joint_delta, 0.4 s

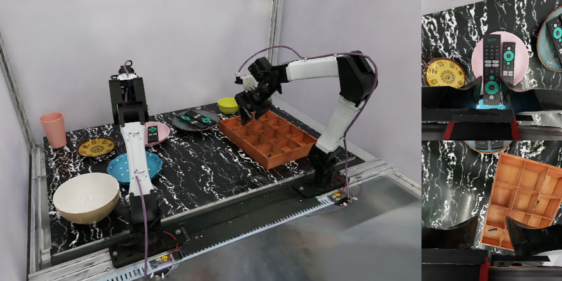R joints 18 75 57 -33 0 0, 311 -203 144, 59 19 -78, 31 -95 0, 69. L joints -11 133 119 -38 4 0, 562 180 102, 59 -19 -78, -24 -97 6, 44. Camera -633 421 705, 78 -37 -51, -44 -90 0

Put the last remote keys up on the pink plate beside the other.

R501494502493500499501 L492504459534485523485
